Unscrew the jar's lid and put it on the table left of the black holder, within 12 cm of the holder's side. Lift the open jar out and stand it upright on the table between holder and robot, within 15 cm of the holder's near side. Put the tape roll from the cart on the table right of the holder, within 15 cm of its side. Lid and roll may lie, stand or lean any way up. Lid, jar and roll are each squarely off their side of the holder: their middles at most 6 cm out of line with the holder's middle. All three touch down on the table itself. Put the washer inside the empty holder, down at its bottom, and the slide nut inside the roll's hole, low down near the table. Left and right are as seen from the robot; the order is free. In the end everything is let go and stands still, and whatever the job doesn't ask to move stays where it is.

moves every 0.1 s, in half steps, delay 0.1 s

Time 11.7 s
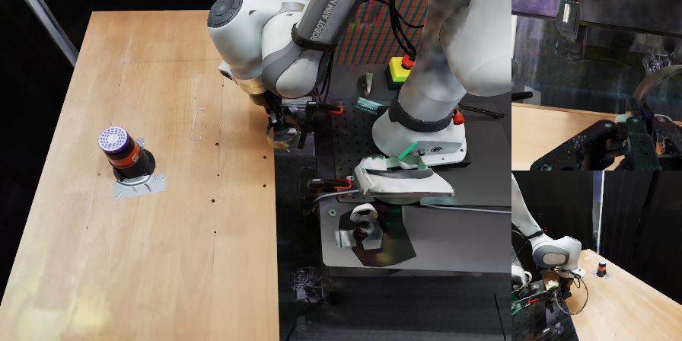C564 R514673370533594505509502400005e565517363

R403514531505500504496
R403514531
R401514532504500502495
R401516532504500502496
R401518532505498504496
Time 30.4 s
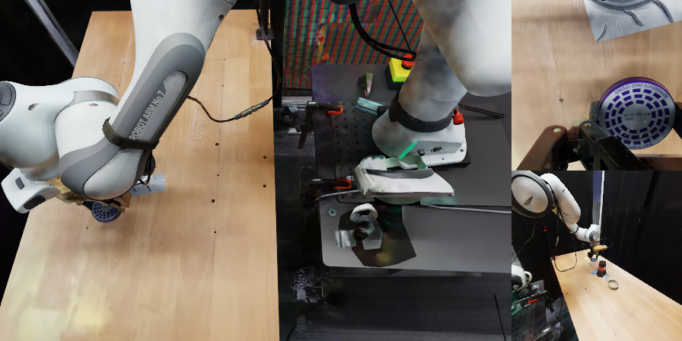C564 R419670311501600499600499490066e519553352

R478574497
R478552497
R479544496
R479538496
R480538497
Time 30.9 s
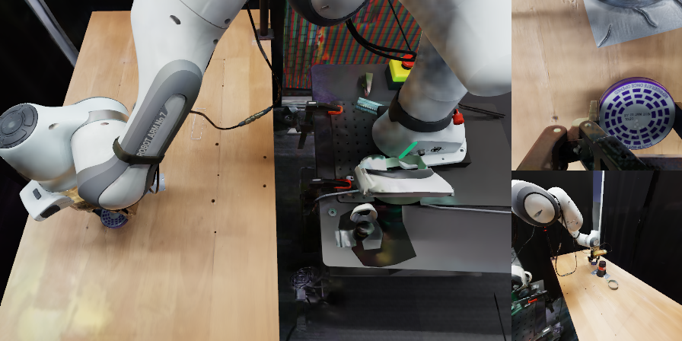C564 R418681311501600499600499490066e516559351

R480538497
R482536499
R482536499
R482536499
R482536499
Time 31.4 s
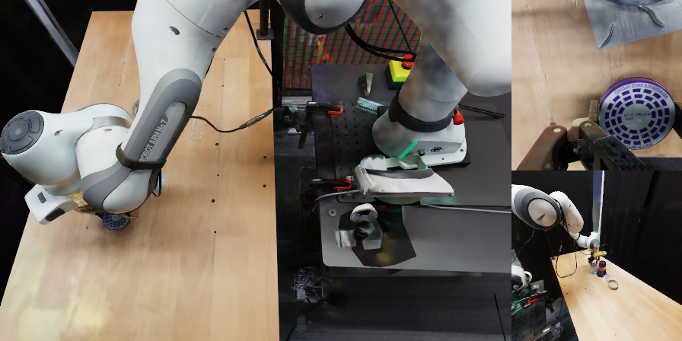C564 R418684311501600499600499490066e515561351

R482532499
R483526500
R483520500
R483516500
R483516500
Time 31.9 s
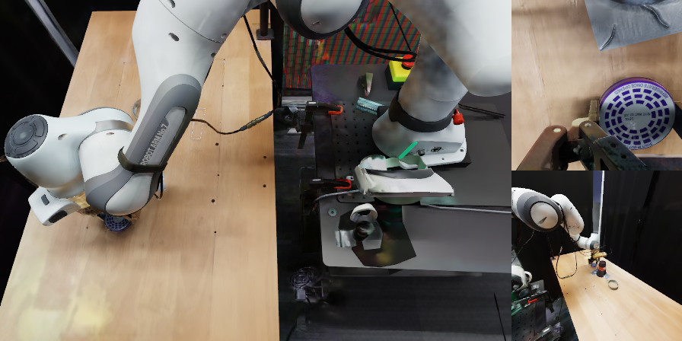C564 R418687311501600499599499490066e514563351

R484516499503504500522
R486516498503504500522
R492512499502502499522
R494506499502502499514
R498500501502502499505
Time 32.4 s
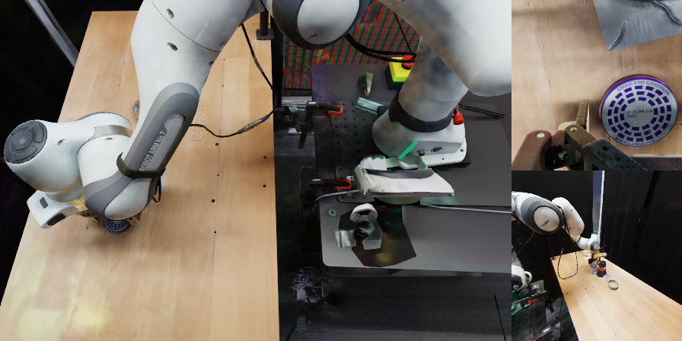C564 R416689310500600500599500488085e514565350

R502496503
R505494504
R505496504
R507496502
R506498501
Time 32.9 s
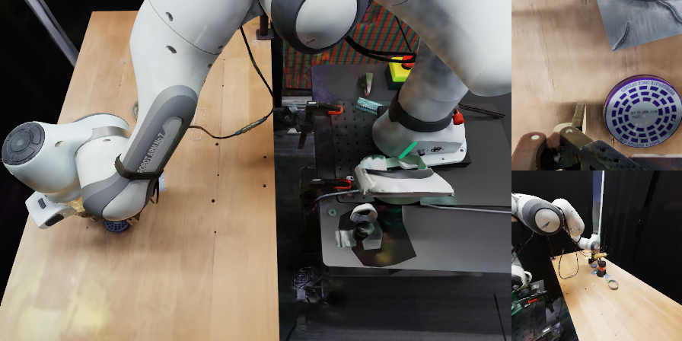C564 R415689311500600500599500488088e513566349

R506498501
R504498502
R503496500
R503496500
R503496500
R503496500
R503496500
R503496500
R503498500
R503498500
R504500499
R506500501
R506500501
R503500500
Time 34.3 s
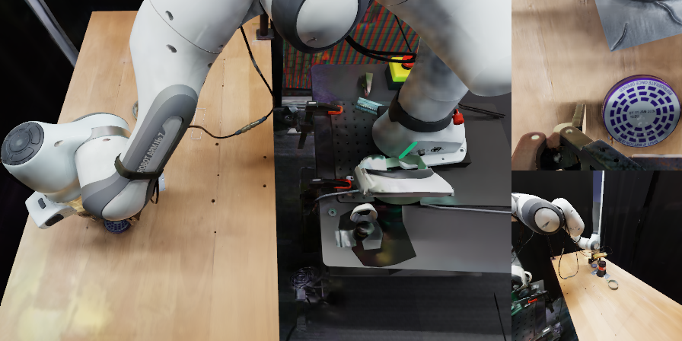C564 R416689311500600501599500488088e513566349

hold
hold
R498482501
R498464504
R501438522
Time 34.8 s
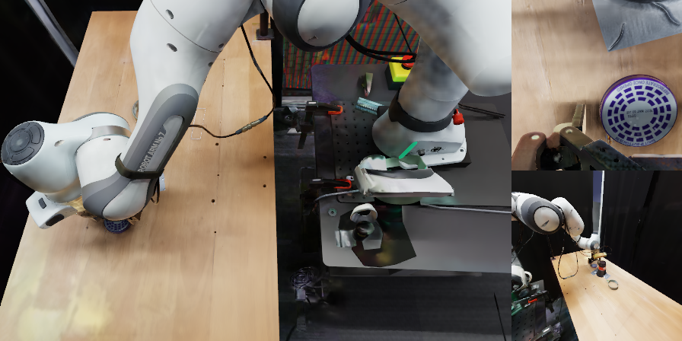C564 R416688311500600501599500488088e514565349

R506416541
R511406562
R517406572
R522420576495496496500
R525438574495496496500
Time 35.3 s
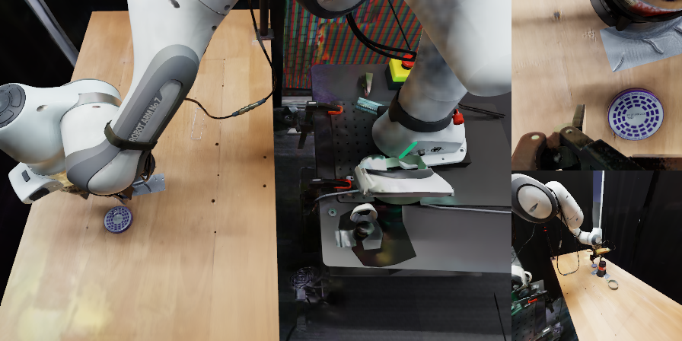C564 R415673320499600503599502486088e518555353

R526460571492494496500
R526474568492494496500
R523488568492496496500
R519494566493496498500
R515498556492496499500
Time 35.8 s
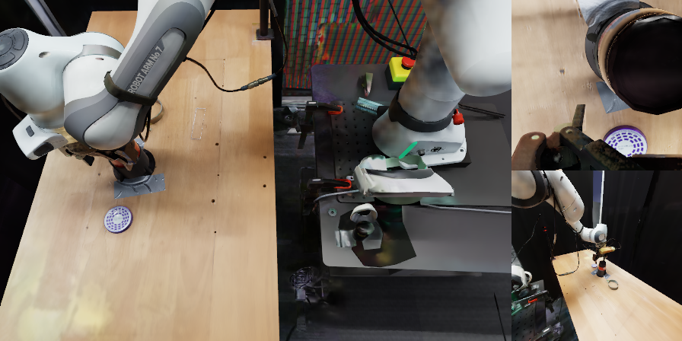C564 R418666337500600504599500486088e523547360

R510498547491496502500
R505498534491496502500
R500498523492494503500
R495498506492494503500
R494498495492496503500
